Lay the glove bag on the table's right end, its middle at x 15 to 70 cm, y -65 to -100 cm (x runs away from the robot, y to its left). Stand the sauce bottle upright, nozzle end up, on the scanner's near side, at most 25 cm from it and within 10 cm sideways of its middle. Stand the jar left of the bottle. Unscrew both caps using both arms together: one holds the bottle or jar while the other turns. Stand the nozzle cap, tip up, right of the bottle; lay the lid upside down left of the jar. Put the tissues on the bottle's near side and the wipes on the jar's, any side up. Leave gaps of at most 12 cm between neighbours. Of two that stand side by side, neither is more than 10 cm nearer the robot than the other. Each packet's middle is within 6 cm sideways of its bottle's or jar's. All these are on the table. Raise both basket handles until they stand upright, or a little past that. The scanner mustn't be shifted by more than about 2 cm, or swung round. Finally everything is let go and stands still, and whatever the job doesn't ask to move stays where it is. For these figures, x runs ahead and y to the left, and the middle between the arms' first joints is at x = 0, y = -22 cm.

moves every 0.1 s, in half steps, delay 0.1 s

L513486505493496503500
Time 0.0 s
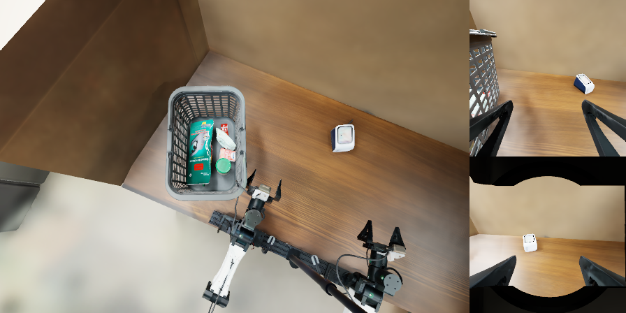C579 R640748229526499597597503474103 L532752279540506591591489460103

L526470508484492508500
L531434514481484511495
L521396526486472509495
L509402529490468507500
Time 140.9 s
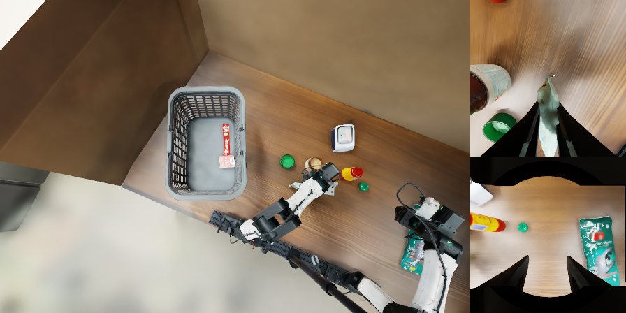C579 R666755240520592535588499452062 L583788268519598497487499401022

R496502495 L498504496
hold
hold
hold
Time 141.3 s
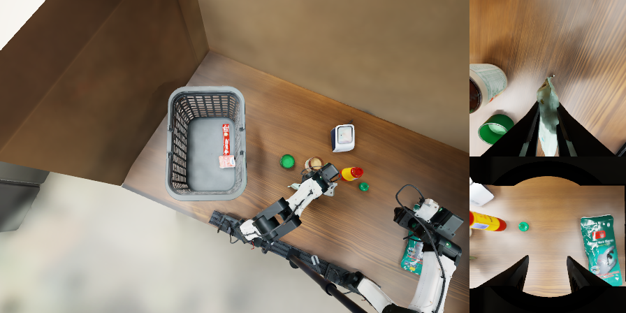C579 R665756240519592535588500452062 L582788268519598496487498401022

hold
hold
L500500500500500500530
L500500500500500500530
L500500500500500500521
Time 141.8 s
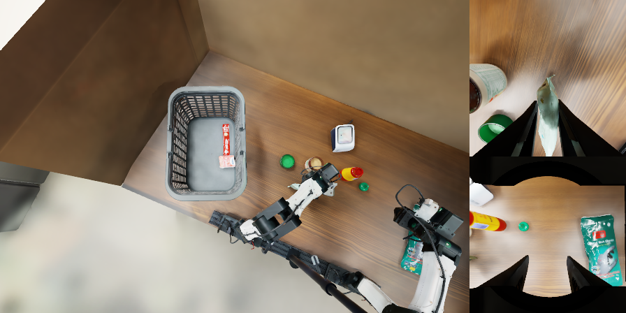C579 R665756240519592535588500452062 L582788268519598496487498401050

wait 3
L500480500
L500462500
L504436503
L516410510506500493500
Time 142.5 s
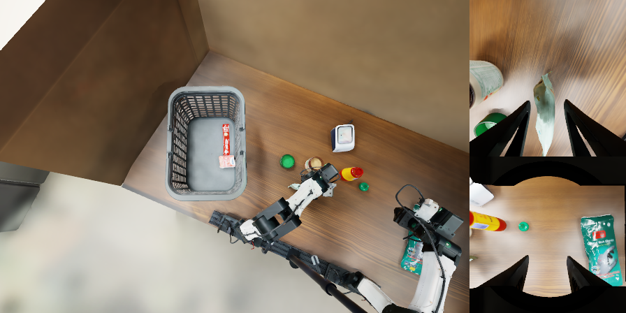C579 R665756240519592535588500452062 L580788266515599493487495401050

L523402516508500489500
L520406515509500487500
L518430514507500488500
L514448511506500490500
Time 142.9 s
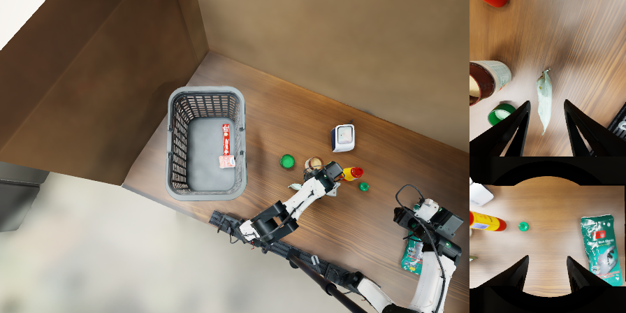C579 R665756240519592535588500452062 L582778267516598494486496401050

L511460510507500492500
L511462510507500492500
L511464508507500492500
L509464509507500492500
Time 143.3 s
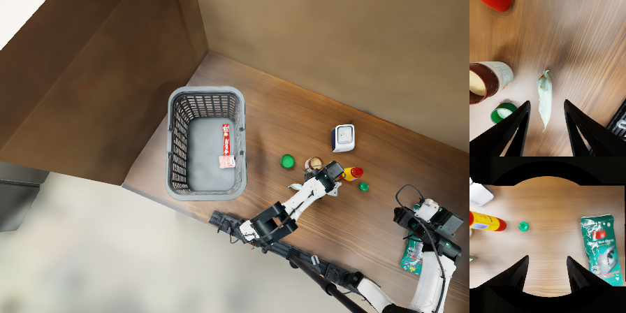C579 R665756240519592535588500452062 L582777267517598494486496401050

L509468509506500493500
L505478506505498496500
L502492504
hold
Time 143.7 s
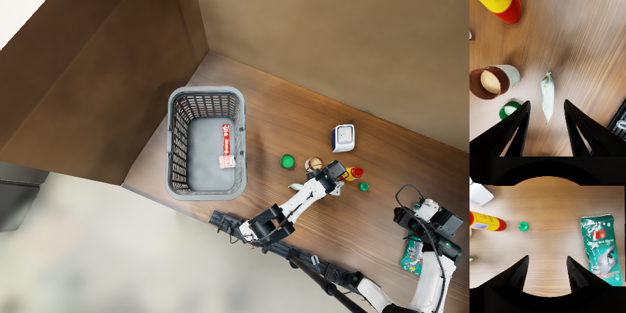C579 R665756240519592535588500452062 L583773268520598496486499401050

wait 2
L487488506499488498500
L476474509498478496500
L461458516499464494500
L449450522497452493500
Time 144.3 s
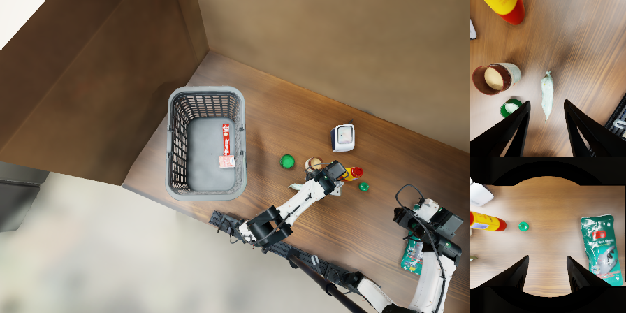C579 R665756240519592535588500452062 L581768268523597498492500400050

L439452525495446494500
L438456523492444493500
L440460522492444493505
L439460520492442493505
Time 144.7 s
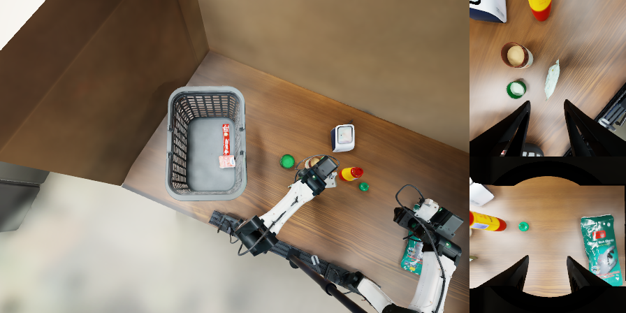C579 R665756240519592535588500452062 L571758272527596505519500402053

L441460519491442491500
L443456520491442491500
L444452522493442490500
L450448526495442489500
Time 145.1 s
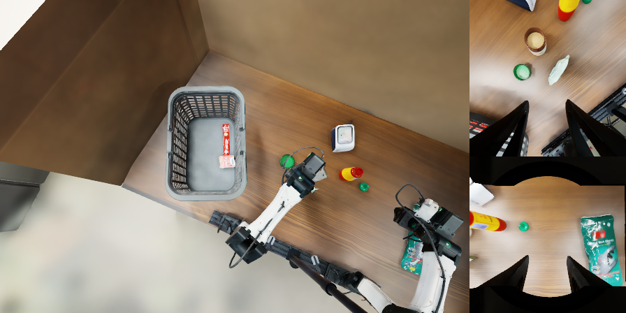C579 R665756240519592535588500452062 L561750275529595510545496411055

L451442528498442486500
L451442528498442487500
L448442527498442487505
L449442528498442487505
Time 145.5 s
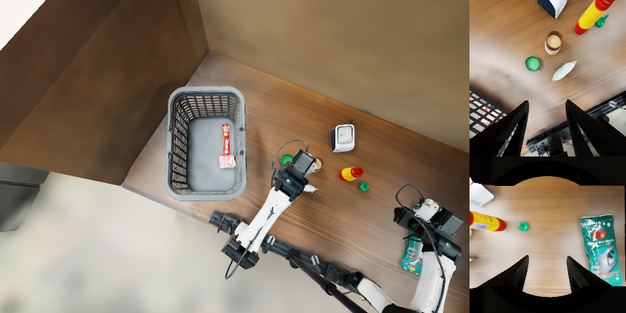C579 R665756240519592535588500452062 L552739277531593519568492427057

L446444530498442487500
L445446528499442489500
L444450527499442489500
L442452527499442489500
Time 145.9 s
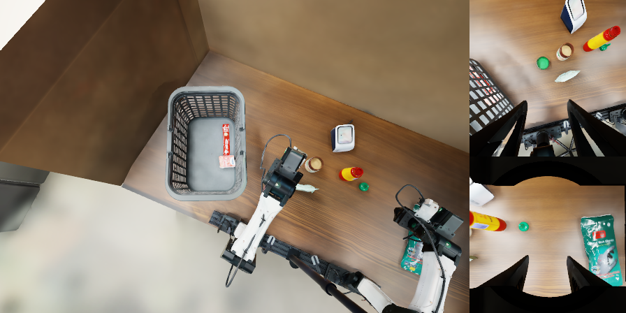C579 R665756240519592535588500452062 L544729280530591527585487448059

L440456528499442489500
L438458527499442489500
L435464526497444488505
L433468527497444488505
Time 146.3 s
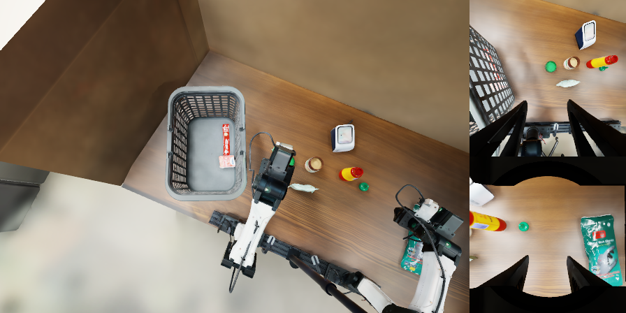C579 R665756240519592535588500452062 L534721283527590535595482474062

L431474528497444488500
L431480528495444489500
L429490527493444490500
L427496528492444488500
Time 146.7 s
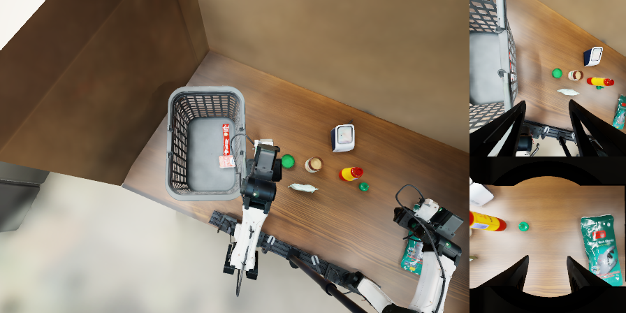C579 R665756240519592535588500452062 L523716285521588543597476502064

L425508529490446489500
L423514530488446488500
L425520529487448486505
L427524528486448484505
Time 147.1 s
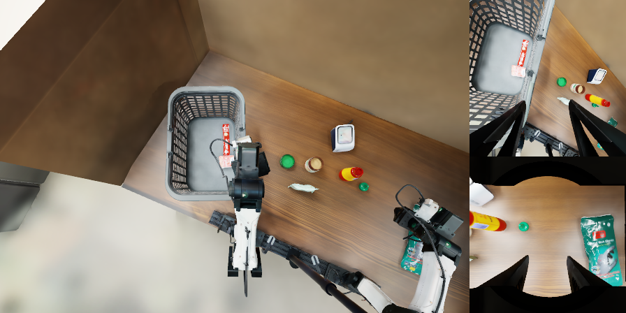C579 R665756240519592535588500452062 L510715288512588545591472530067

L430532524486448484500
L431538524485448483500
L433550523485448483500
L434562524483448482500
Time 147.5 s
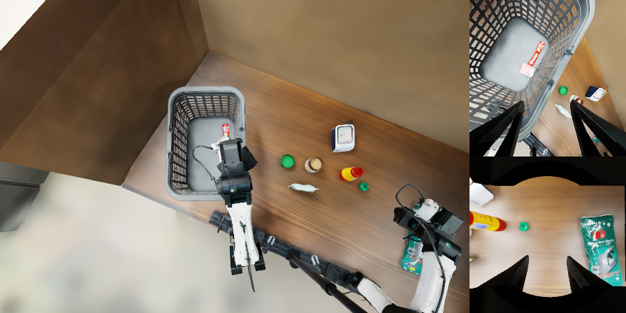C579 R665756240519592535588500452062 L498718290506589545578468554069

L441580521479448479500
L445590519477448480500
L455600517475448479505
L459606515475448479505
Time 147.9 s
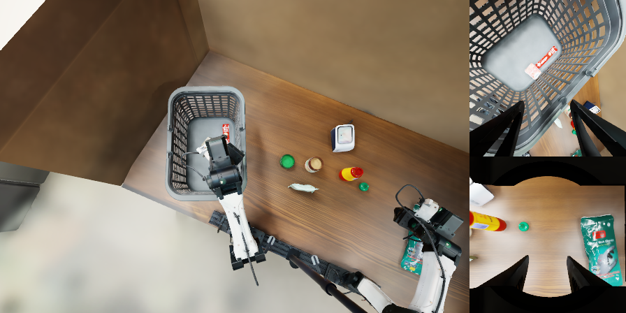C579 R665756240519592535588500452062 L490727292503592539559467574071

L466612512474448482500
L472616507473448484500
L479592503476458487500
L483594501475460490500
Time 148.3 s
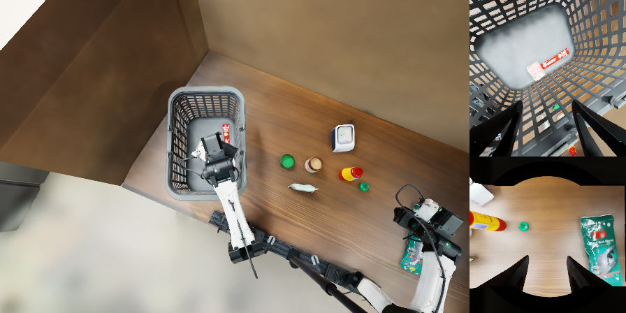C579 R665756240519592535588500452062 L488740294503595531538471587073

L486602502478458491500
L488600499476462491500
L498600496474462492500
L501592497478466495500
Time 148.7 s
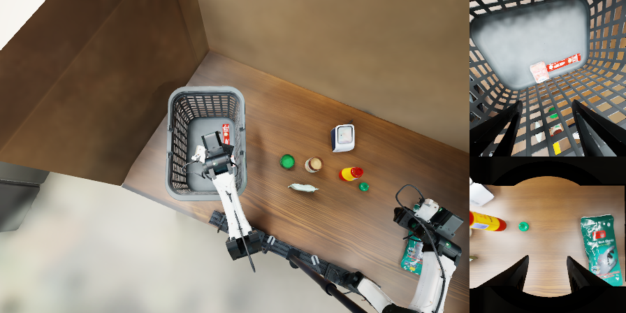C579 R665756240519592535588500452062 L487751295502597525521475594073

L505590496480468496500
L504582494480472496500
L501566493483478497500
L501560493484482499505
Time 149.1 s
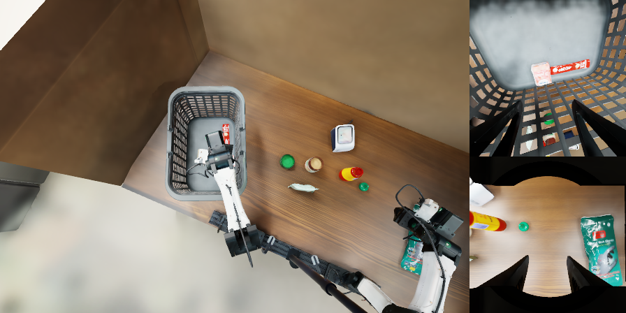C579 R665756240519592535588500452062 L488759296501598520509480597073

L501558493484484499505
L503558492484486499500
L503556492486488498500
L503554492487488500500
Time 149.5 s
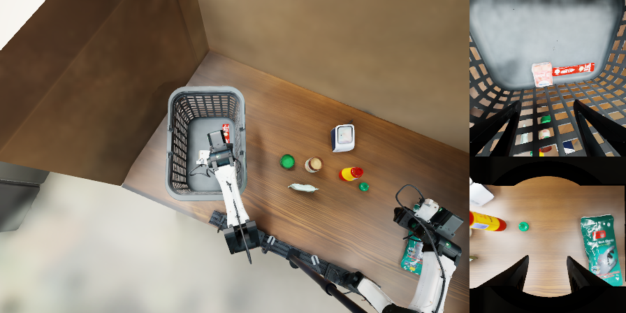C579 R665756240519592535588500452062 L489762296501598518503482598078

L502554490487488500500
L502554490485488501500
L501548488485492501500
L499542489487494500500
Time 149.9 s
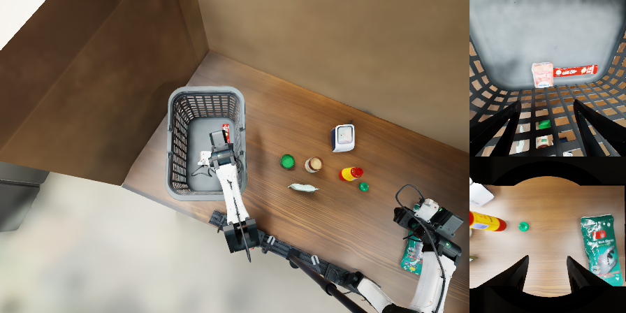C579 R665756240519592535588500452062 L490765296500599517499483599078

L498538490488496499500
L497538488488496499500
L497538488488496499500
L497538488489496501500
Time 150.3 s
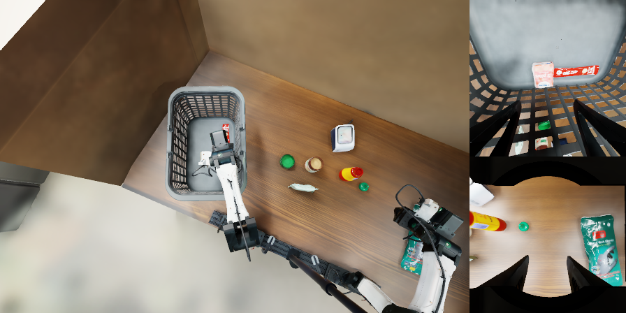C579 R665756240519592535588500452062 L490766296501599516499484599078

L496530491491496500500
L496516495
L497506499
hold
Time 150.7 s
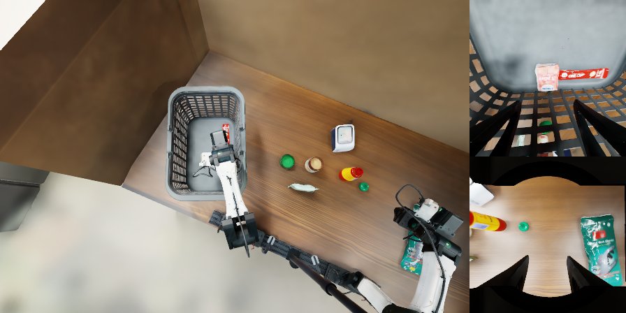C579 R665756240519592535588500452062 L490770295501599512497488599078

hold
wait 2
L496526506
L492550511500496500500
L491566509496494500500
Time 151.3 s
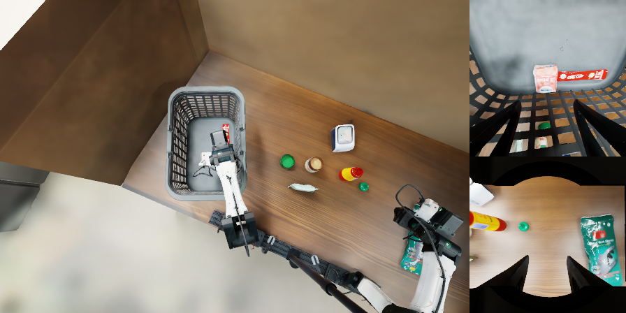C579 R665756240519592535588500452062 L489773297500599514497486599078

L491564504496494500500
L492540502
L493534499
L495530503
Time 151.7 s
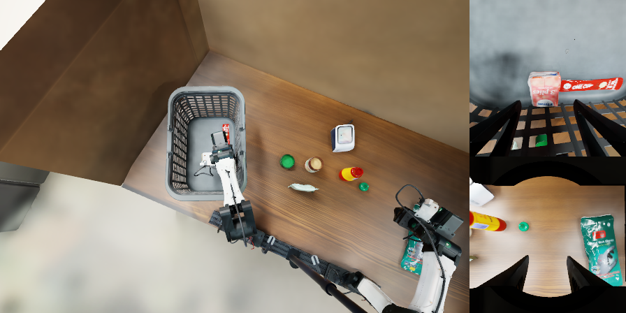C579 R665756240519592535588500452062 L489782298499599513496487599078

L494534501
L496524495
L495518498
L494514501
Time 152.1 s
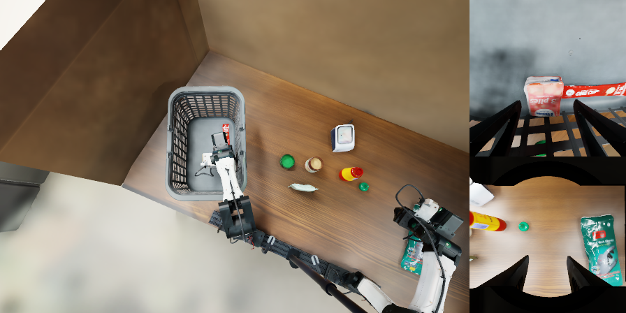C579 R665756240519592535588500452062 L489787298499599512495488599078

L494518501
L495518498
L495518498
L496518500
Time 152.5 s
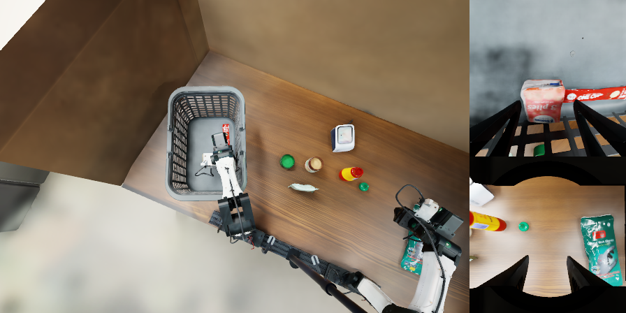C579 R665756240519592535588500452062 L489790299499599512495488599078

L496512500
L495506498
L495500498
L495500498
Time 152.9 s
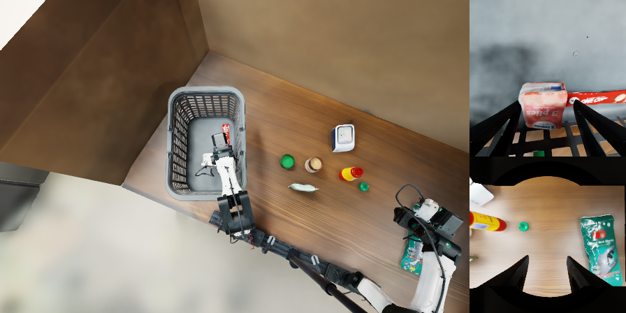C579 R665756240519592535588500452062 L489792299500599512495488599078

L495500498
L495500498
L496500500
hold
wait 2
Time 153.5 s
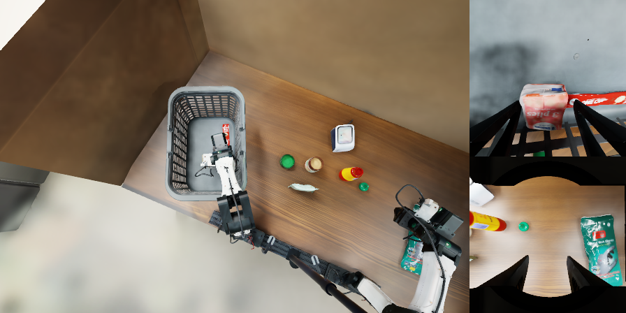C579 R665756240519592535588500452062 L488792299499599512495488599078

hold
L500500500500500500460
L500498500500500500460
L500498500500500500460
L500498500500500500460
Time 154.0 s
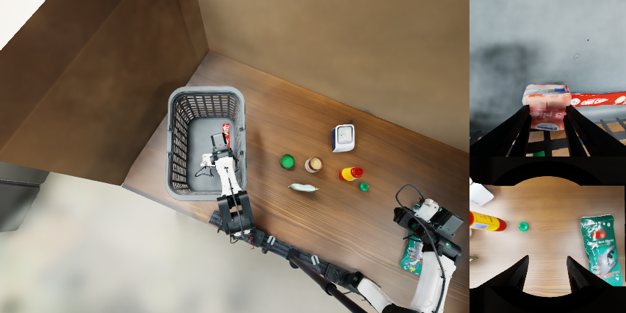C579 R665756240519592535588500452062 L488792299499599512495488599043

L500498500500500500460
L500498500500500500460
L491470500
L480442500
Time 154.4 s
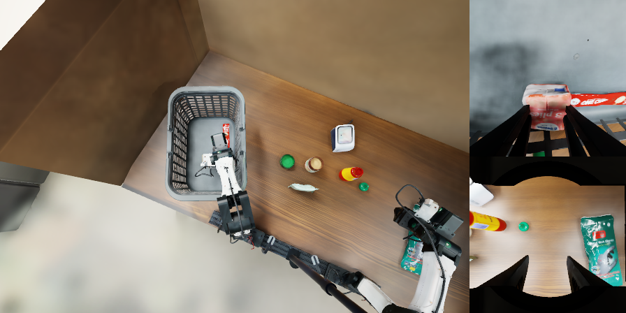C579 R665756240519592535588500452062 L488792298500599511494489599043

L471406509
L467378529514504502490
L474356530521510503490
L482348524524516504490
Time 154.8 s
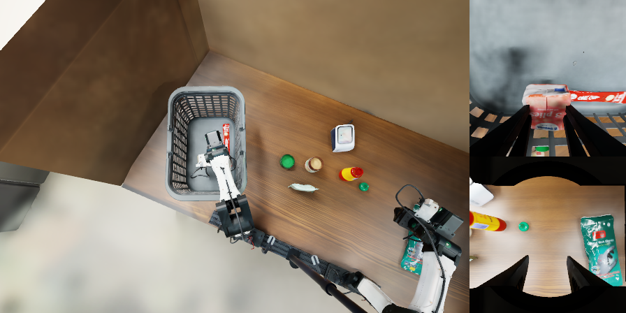C579 R665756240519592535588500452062 L483779296500600507492493599043

L493340519529520504490
L500334518531524505490
L505330515535524503490
L509330514537526504490
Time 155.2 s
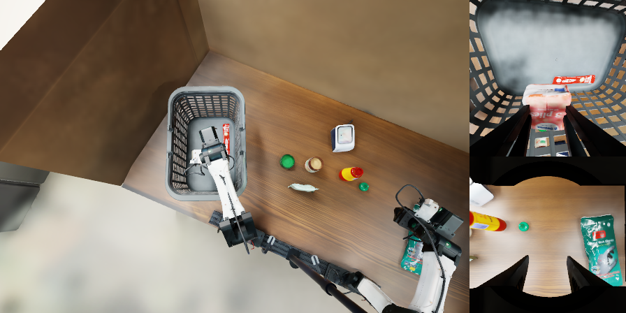C579 R665756240519592535588500452062 L482756297499599516500484599043

L519332508539528504490
L530334503540530505490
L558346497537532504490
L582358490536534505490
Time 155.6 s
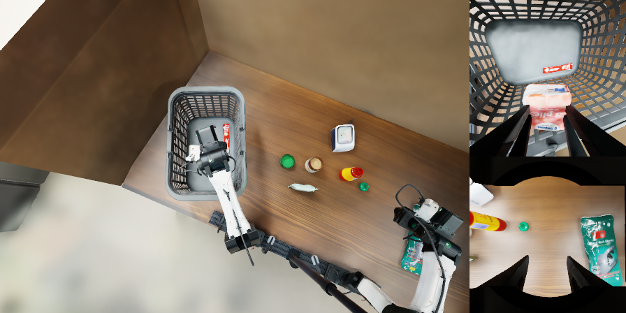C579 R665756240519592535588500452062 L484733296499595530510470595043

L599392489529534504490
L600424486522530500490
L597446481515526499490
L569458483511516499490
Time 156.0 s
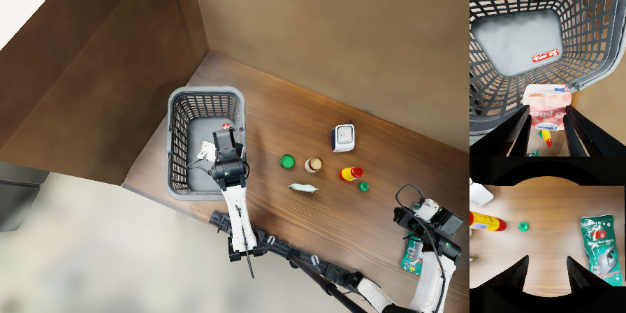C579 R665756240519592535588500452062 L499722295504592539527462588043

L568466481511512499490
L574472478509512500490
L586478472509516500490
L564484476506510499490
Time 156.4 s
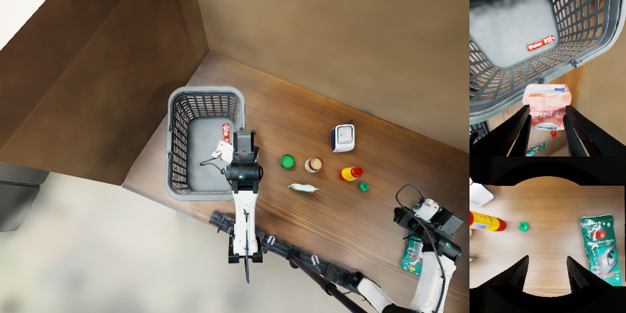C579 R665756240519592535588500452062 L512719293508591540536460584043

L561498474503508501490
L567508473501508502490
L579514471500512500490
L557506480504508498490
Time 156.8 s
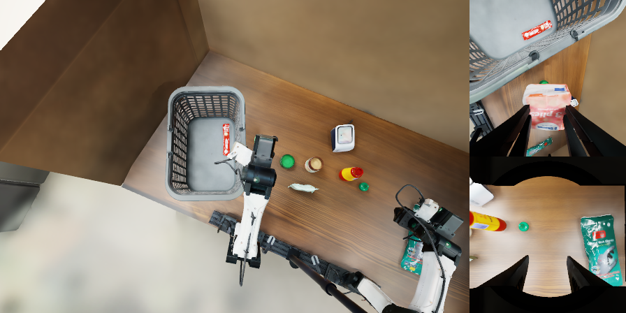C579 R665756240519592535588500452062 L523722290510592538543462582043

L554508479502506499490
L561514475503508501490
L575520471500512500490
L553514477502508499490
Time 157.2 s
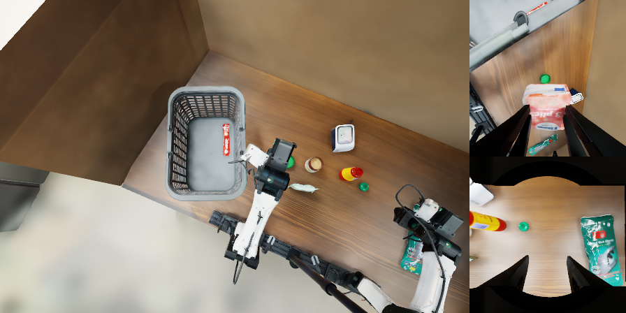C579 R665756240519592535588500452062 L534726287511593535549464579043

L551516478500508500490
L558524477498510501490
L572532475496512502490
L555526481496508502490
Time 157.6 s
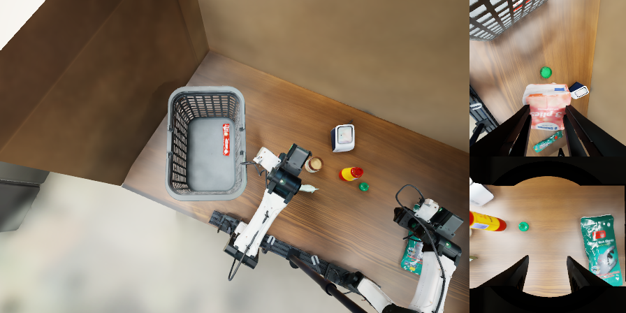C579 R665756240519592535588500452062 L544730283513593533554465576043

L553534481495508504490
L559538481495510504490
L570544476494512505490
L552536480495508503490
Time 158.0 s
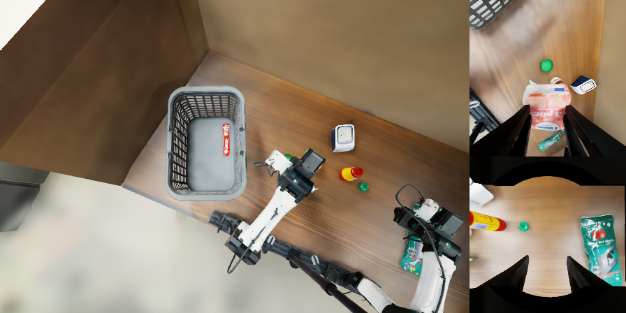C579 R665756240519592535588500452062 L553736280513595529560469574043

L552536480495508503490
L558538477495510503490
L570548471494514505490
L552538475494510505490
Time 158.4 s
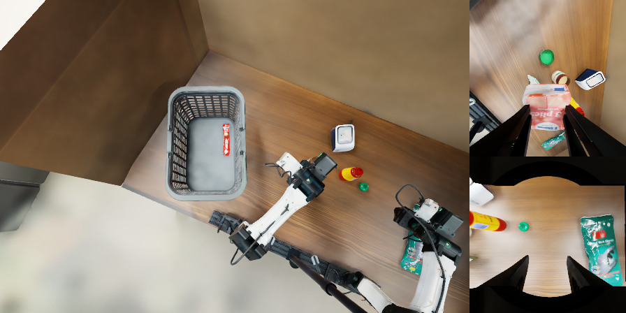C579 R665756240519592535588500452062 L563743278512596525565473571043

L551536476495510504490
L557538475496510502490
L567548468495514503490
L549542472494510505490
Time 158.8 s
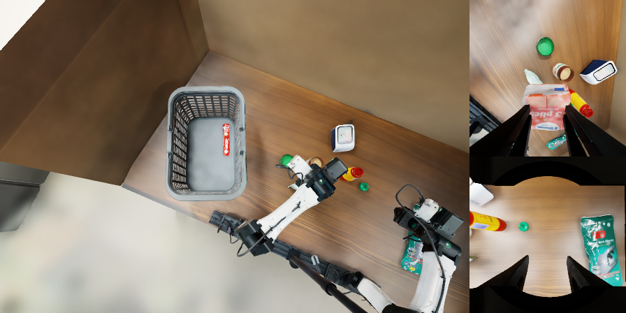C579 R665756240519592535588500452062 L572749275512597522569476568043

L551540472493510503490
L560540472495512503490
L572546466494514501490
L557534471494512501490
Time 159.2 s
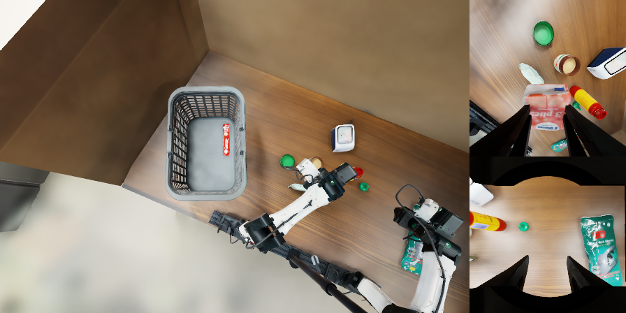C579 R665756240519592535588500452062 L580758271509598519574481564043

L560528472495512498490
L569526472494512496490
L585532469493514494490
L569520474495512494490
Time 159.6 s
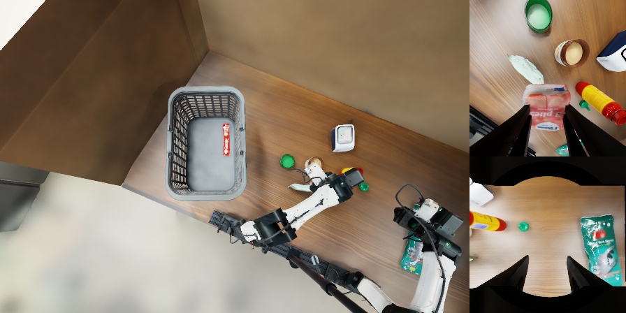C579 R665756240519592535588500452062 L588765268507599515578485560043

L569520472495512494490
L577520470495514494490
L588530467494516492490
L570524469495512494490
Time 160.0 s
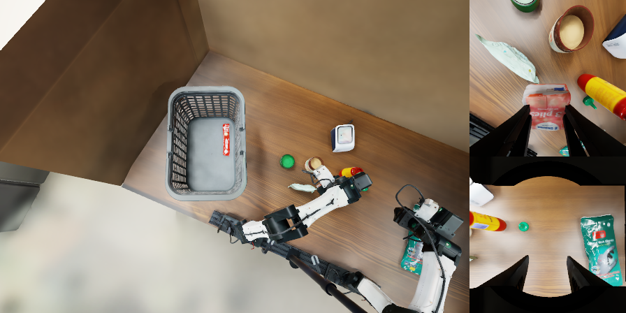C579 R665756240519592535588500452062 L597772265507599512582487556043

L568524470493512494490
L575524471495514494490
L586534466493516494490
L566528467493514494490
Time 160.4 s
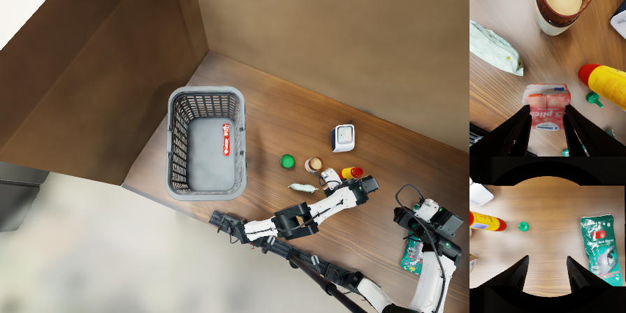C579 R665756240519592535588500452062 L606779262507599509585489552043

L556534469495512494490
L552536475497512493490
L551542476495512494490
L544540472496512495490
